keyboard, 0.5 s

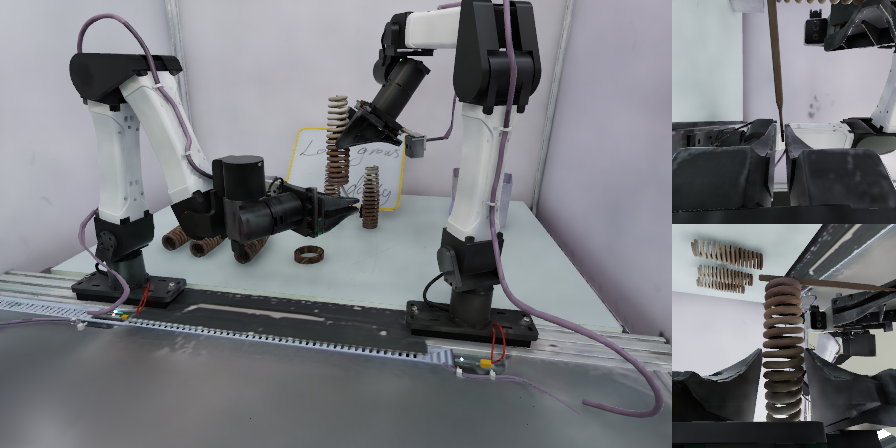R 9 135 790, -56 82 -11, 19 0 -98, 48. L 22 212 650, 74 0 67, 1 -100 -1, 4. Camera 403, 0 36 93, 100 0 0

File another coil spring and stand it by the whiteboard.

R> x44 L> s7 e1 x4
